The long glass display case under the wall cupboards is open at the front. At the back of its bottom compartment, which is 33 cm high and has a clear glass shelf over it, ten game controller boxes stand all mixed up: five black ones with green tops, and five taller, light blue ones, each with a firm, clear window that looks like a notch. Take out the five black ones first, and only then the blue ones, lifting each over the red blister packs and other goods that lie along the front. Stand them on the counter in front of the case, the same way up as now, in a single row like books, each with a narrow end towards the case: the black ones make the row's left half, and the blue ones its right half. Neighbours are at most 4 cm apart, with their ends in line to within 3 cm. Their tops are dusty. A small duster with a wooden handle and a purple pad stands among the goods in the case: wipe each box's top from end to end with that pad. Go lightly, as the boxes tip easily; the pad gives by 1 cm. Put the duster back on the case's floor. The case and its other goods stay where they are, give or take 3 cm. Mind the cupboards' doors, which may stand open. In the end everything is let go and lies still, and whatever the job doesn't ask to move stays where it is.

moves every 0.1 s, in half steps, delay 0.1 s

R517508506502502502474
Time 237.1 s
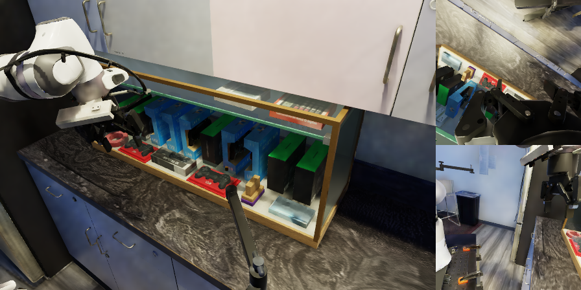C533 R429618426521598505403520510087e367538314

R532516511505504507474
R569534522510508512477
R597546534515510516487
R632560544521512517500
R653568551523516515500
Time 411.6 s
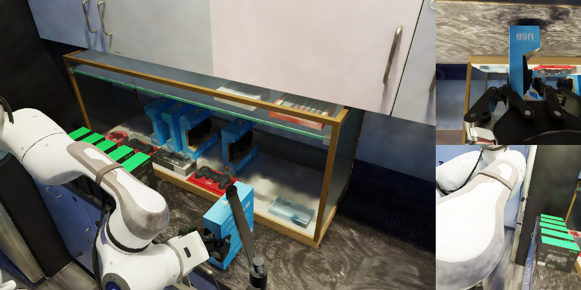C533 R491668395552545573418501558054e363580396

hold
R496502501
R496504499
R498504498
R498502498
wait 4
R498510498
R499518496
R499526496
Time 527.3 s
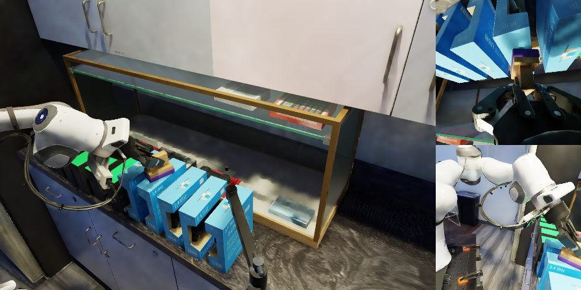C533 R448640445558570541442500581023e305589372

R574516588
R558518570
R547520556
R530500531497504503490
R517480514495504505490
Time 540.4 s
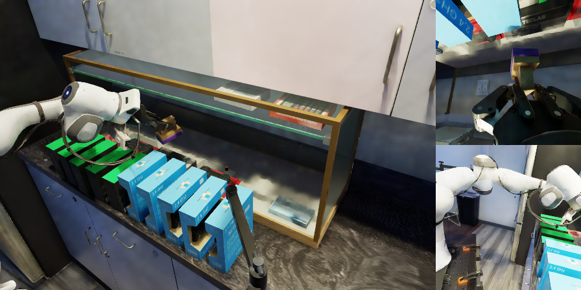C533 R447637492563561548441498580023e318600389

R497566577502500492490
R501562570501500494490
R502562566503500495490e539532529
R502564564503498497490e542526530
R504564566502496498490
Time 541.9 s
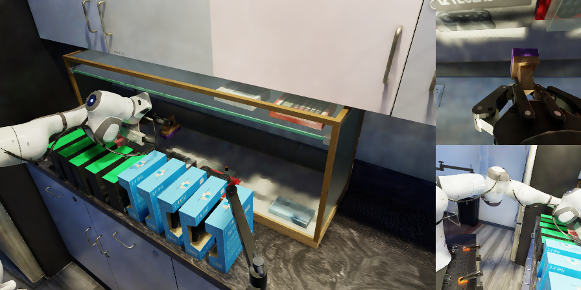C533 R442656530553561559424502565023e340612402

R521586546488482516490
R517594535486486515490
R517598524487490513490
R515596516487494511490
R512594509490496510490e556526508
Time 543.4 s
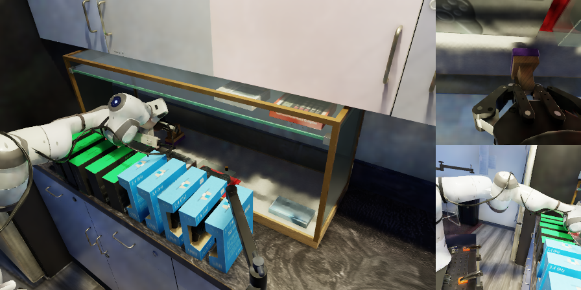C533 R444673539540571558417501556023e357616405

R504514499
hold
R497496503
R498496502
hold
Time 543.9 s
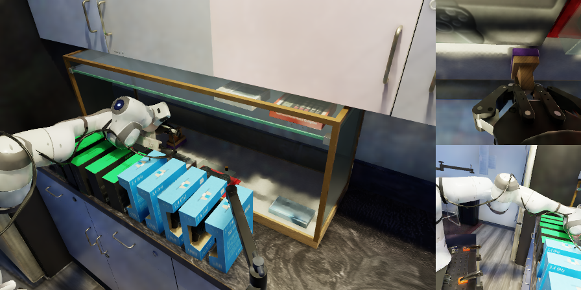C533 R445676539539572557417500556023e359617405

hold
R502498498
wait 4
R501500496500500500532
R501500496500500500532
R500500498500500500532
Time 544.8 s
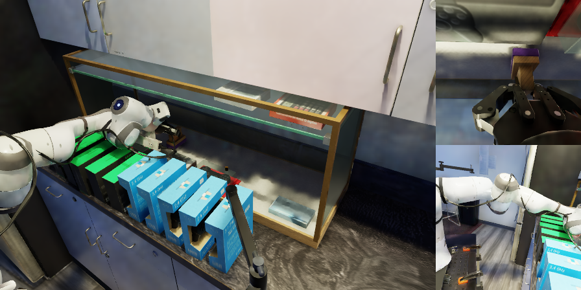C533 R445675539540571558417500556027e359618405

R501502496498500500523
R501502496498500502515
R501502496498500502506
hold
hold
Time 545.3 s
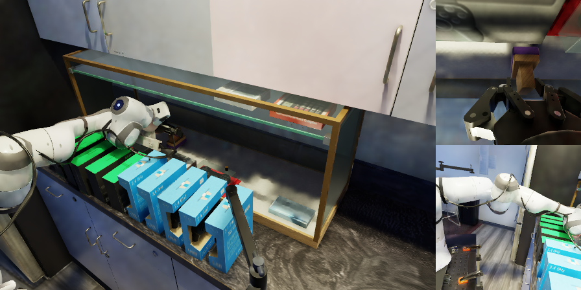C533 R445675539540571558418501557055e359618405

hold
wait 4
R496484499502500498500
R495466497507500495500
R493450496512500492505
R491436494516500491505
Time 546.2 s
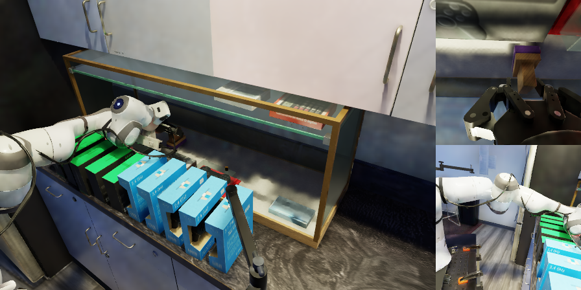C533 R446674539541571558418501557055e358617405

R488430491519500490500
R488428489519500490500
R482436482516500491500
R475444476514502493500
R465460465509504498495
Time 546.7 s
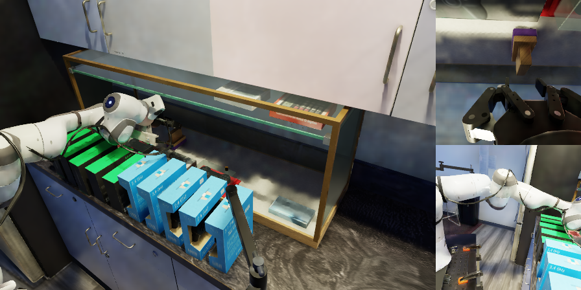C533 R445663538545563563418502557060e352613404

R454474457506506499495
R450484450504506501500
R449490445502506502500
R451492444502506502500
R453490442501508504500
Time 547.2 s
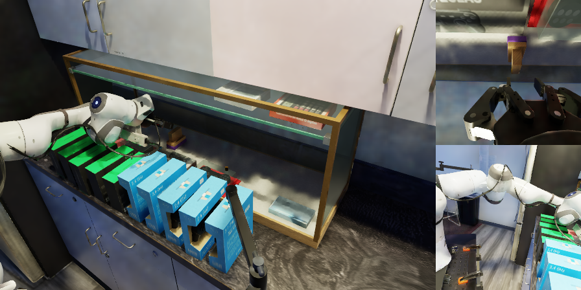C533 R437660532547563562419502559054e342608402

R454486440501508504500
R455482437501508504500
R450472429502506502500
R448464423500506502500
R445452414
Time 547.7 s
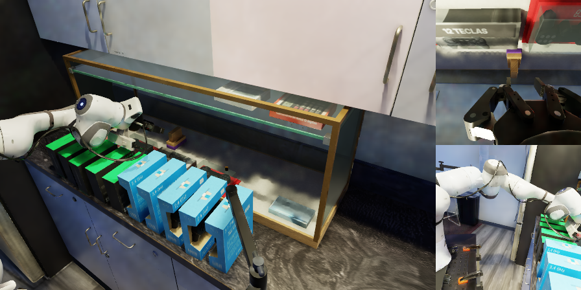C533 R429659523548565559421502562054e330603396

R443444407500502502500
R437436398498502502500
R433432389495500503500
R432434391497498505500
R432440393496496509500
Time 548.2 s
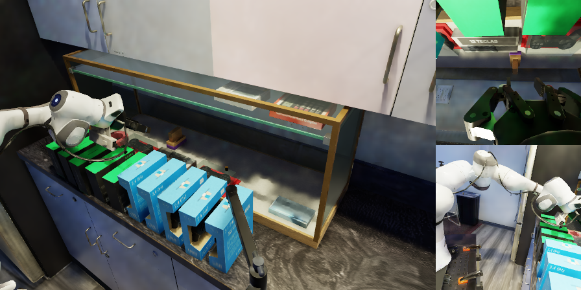C533 R419649509551565557423504564054e317593385

R441452407498494510500
R452462422498494510500
R467476447498494508500
R480486471499494506500
R490492488499496504500
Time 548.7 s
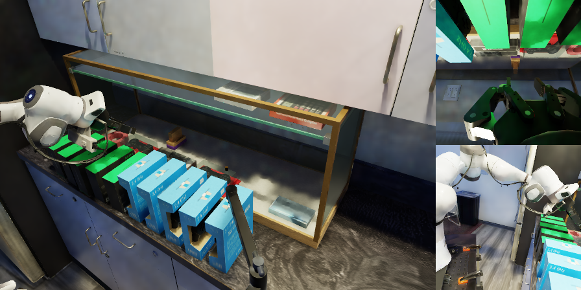C533 R411641494548567556423502563054e309583372

R495490497
R494488501
R493486505
R493486505
R493488505
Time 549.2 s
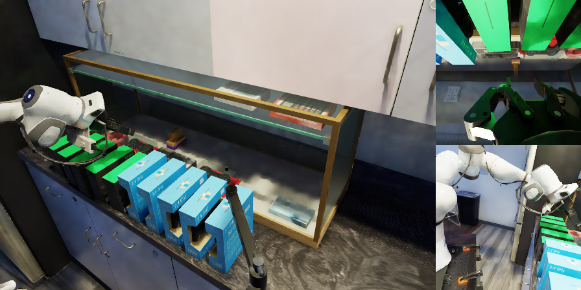C533 R410641493547568556422502563054e309581371

R495492503
R498496502
hold
hold
hold
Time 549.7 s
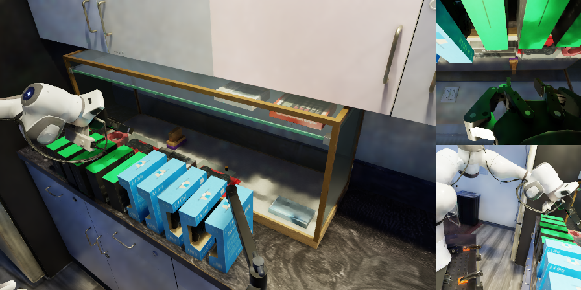C533 R409640494545569557421501562054e310579370

hold
hold
hold
hold
hold
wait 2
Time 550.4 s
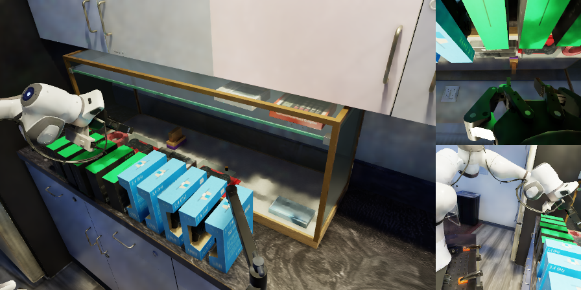C533 R410640493546568557421501562054e310579370

hold
hold
hold
hold
hold
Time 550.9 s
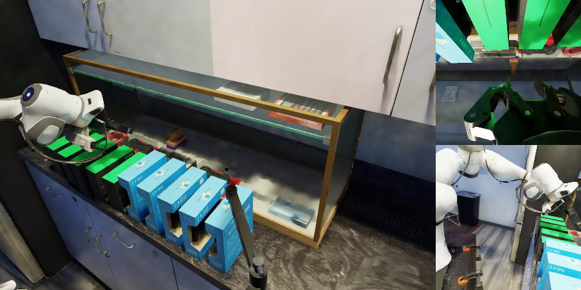C533 R410640493546568557421501562054e310579370

done
